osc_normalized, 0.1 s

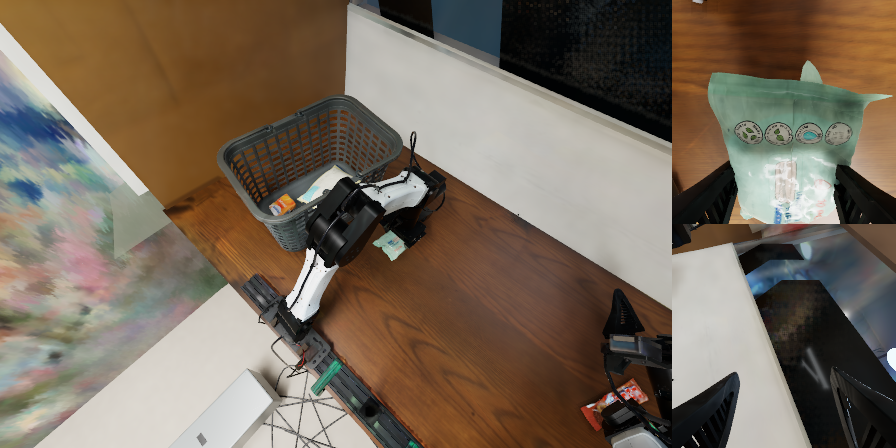R 406 -195 365, 63 72 29, -4 -35 94, 73. L 377 214 78, -1 0 -100, -8 -100 0, 66. Camera -44 64 819, 38 36 -85, 69 -72 0

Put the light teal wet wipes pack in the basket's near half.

[0.000, 0.000, 0.000, 0.000, 0.000, 0.000, -0.50, -0.020, 0.001, 0.141, -0.003, -0.047, 0.043, -0.27]
